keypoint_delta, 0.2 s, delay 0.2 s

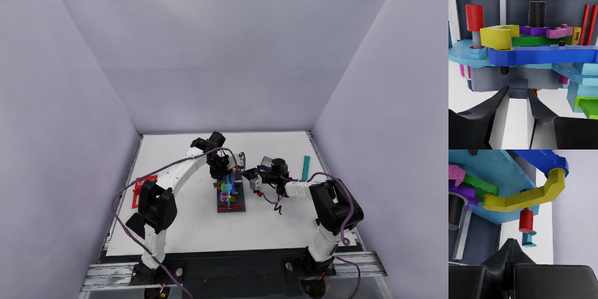R 89 763 446, -96 21 17, -7 -81 58, 0. L -12 733 416, 48 88 2, 4 0 -100, 21. Camera 878, 0 79 62, 100 0 0

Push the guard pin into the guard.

R499498514495487487495485484 L498501500499499512500499489
